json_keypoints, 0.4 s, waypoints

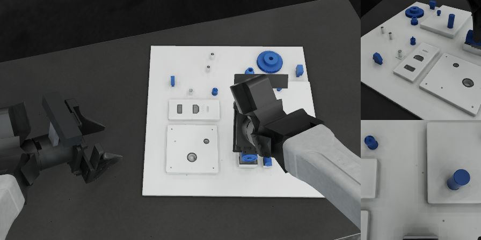R 411 -204 49, 50 -14 -86, -28 -96 0, 29. L 471 76 90, 25 -88 -41, -96 -28 1, 73. Camera 169 6 763, 42 -11 -90, -27 -96 -1
{"right": {"points": [351.3, -186.5, 151.8, 417.8, -180.3, 49.1, 404.0, -227.4, 49.1]}, "left": {"points": [441.0, 181.1, 139.0, 426.3, 62.9, 90.2, 515.9, 88.9, 89.3]}}

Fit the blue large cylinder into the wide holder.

{"right": {"points": [339.1, -184.9, 134.6, 412.6, -195.8, 39.9, 407.0, -215.0, 39.9]}, "left": {"points": [440.4, 180.8, 138.1, 426.2, 62.6, 89.0, 515.7, 88.9, 88.6]}}
